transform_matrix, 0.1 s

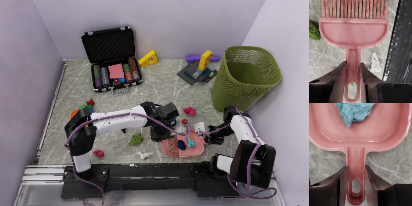R 146 -291 49, 1 48 -88, 100 1 1, 26. L 139 -38 108, -4 -32 -95, -100 -2 5, 21. Camera -180 9 947, 52 -3 -85, -2 -100 3
right matrix: -0.017 1.000 0.006 0.146 0.877 0.012 0.480 -0.291 0.480 0.014 -0.877 0.049; gripper: 0.026
left matrix: 0.033 -0.999 -0.038 0.139 -0.946 -0.019 -0.323 -0.038 0.322 0.047 -0.946 0.108; gripper: 0.021

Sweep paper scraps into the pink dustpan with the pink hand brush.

right matrix: -0.016 1.000 0.002 0.144 0.867 0.013 0.498 -0.287 0.498 0.010 -0.867 0.050; gripper: 0.000
left matrix: 0.019 -1.000 -0.011 0.142 -0.922 -0.013 -0.387 -0.078 0.386 0.018 -0.922 0.123; gripper: 0.000
